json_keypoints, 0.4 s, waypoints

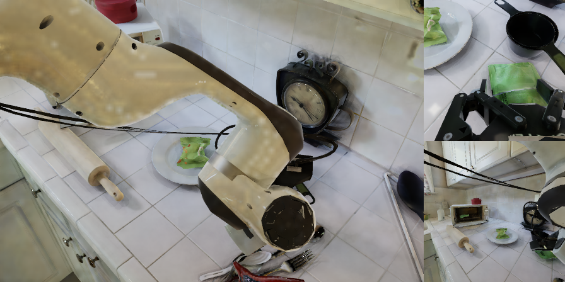R 597 -349 24, 58 36 -73, 49 -87 -4, 87. Camera 124 -555 659, 59 45 -67, 60 -80 0
{"arm": {"points": [528.1, -392.6, 111.6, 571.0, -302.5, 26.1, 623.8, -395.4, 21.7]}}

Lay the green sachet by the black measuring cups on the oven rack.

{"arm": {"points": [533.2, -395.5, 103.5, 578.8, -309.0, 15.7, 630.4, -402.8, 15.4]}}
